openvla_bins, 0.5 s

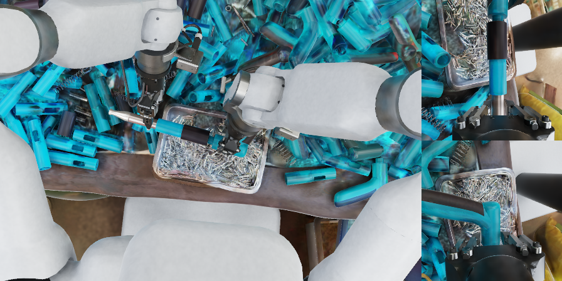R 24 5 1156, -24 26 94, -27 91 -32, 33. L -133 -38 1165, -12 59 80, -24 76 -60, 21. Camera 1260, 0 -16 -99

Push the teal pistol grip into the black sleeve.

139 131 128 126 135 127 0 129 128 128 128 128 128 0
